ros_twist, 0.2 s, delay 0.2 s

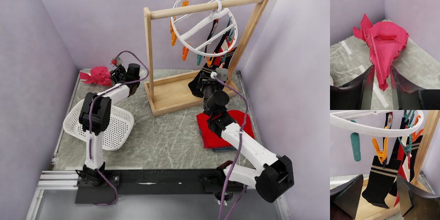R 369 -209 368, 98 -11 18, -12 -99 2, 55. L 528 281 172, 58 80 -15, 81 -59 0, 27. Camera -176 5 957, 52 -2 -85, 0 -100 2

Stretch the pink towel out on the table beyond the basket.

right_twist: {linear: {x: 0.000, y: 0.000, z: 0.000}, angular: {x: 0.00, y: 0.00, z: 0.00}}
right_gripper: {position: 0.054}
left_twist: {linear: {x: -0.065, y: -0.056, z: -0.083}, angular: {x: -0.18, y: 0.16, z: -0.14}}
left_gripper: {position: 0.000}
